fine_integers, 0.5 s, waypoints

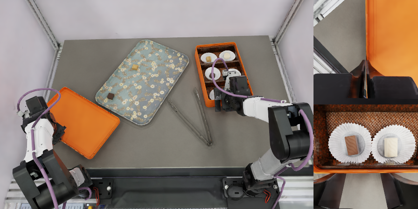R 347 -261 27, 60 5 -80, 9 -100 0, 72. L 184 430 72, 21 35 -91, 84 -54 -1, 2. Camera -166 6 951, 49 3 -87, 0 -100 -4
34658,-26126,2661,-29514,-1340,-9940,7186,18421,43047,7190,-25286,-13857,-5373,209

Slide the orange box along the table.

36415,-26245,5363,-29160,-1368,-10847,7160,18410,43063,7190,-25274,-13856,-5370,0
